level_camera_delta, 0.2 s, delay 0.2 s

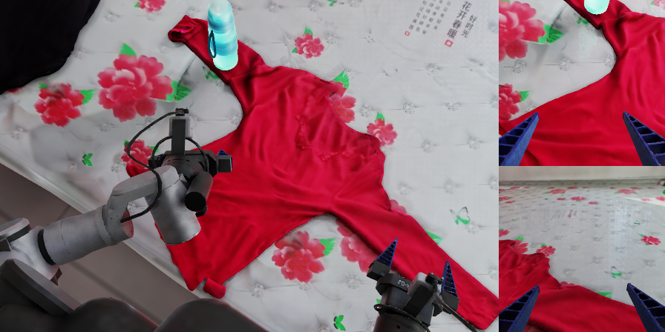R 334 1018 143, 40 27 88, 91 1 -42, 103. L -114 1062 369, 7 77 64, 100 -8 -2, 102. Camera 1185, 0 95 30, 100 0 0

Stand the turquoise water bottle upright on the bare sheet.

L509480607524520501501
